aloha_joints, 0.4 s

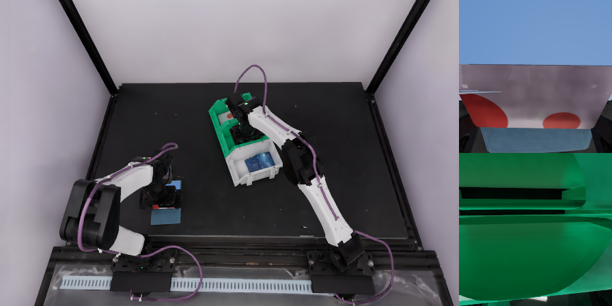R joints 34 149 133 -64 10 13, 466 -28 25, 25 -6 -97, 33 -93 14, 71. L joints -11 83 37 -49 1 -14, 178 265 22, -9 0 -100, 5 -100 0, 85. Camera -170 11 970, 51 3 -86, 2 -100 -2
[-0.188, 1.455, 0.654, -0.855, 0.009, -0.251, 0.98, 0.595, 2.598, 2.322, -1.111, 0.180, 0.221, 0.82]

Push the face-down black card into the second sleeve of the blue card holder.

[-0.195, 1.404, 0.657, -0.854, 0.001, -0.267, 0.93, 0.595, 2.598, 2.322, -1.111, 0.180, 0.221, 0.82]
